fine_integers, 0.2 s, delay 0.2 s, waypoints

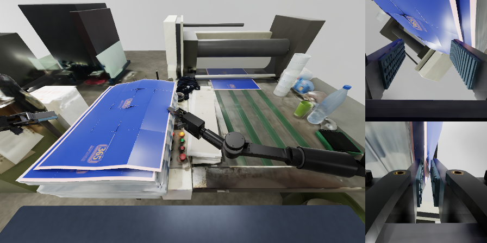R 607 65 236, 71 70 -3, -6 10 99, 9. L 523 581 283, 66 -70 -27, 43 65 -63, 54. Base. Camera 110 1 647, 71 0 -70, 0 -100 -1
60744,6485,23635,6313,17887,16630,878,52263,58070,28311,1092,19829,-10379,5397,0,0,0

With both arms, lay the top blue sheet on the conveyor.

60732,6486,25985,4868,16646,16782,0,54297,58398,27193,-1259,19278,-13012,5310,1,-2,-8
